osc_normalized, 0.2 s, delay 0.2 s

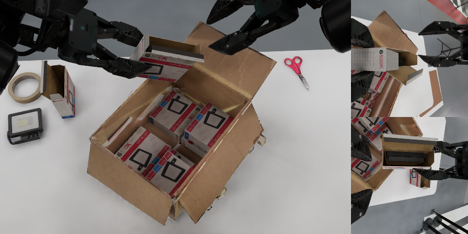R 596 -144 342, 21 66 -72, 98 -10 19, 50. L 576 -15 317, 3 -81 -59, -98 10 -18, 37. Camera 156 -13 838, 48 -7 -88, -14 -99 0

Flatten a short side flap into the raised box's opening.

[0.015, 0.124, 0.007, 0.000, -0.005, 0.001, -0.05, 0.000, 0.000, 0.000, 0.000, 0.000, 0.000, 0.58]
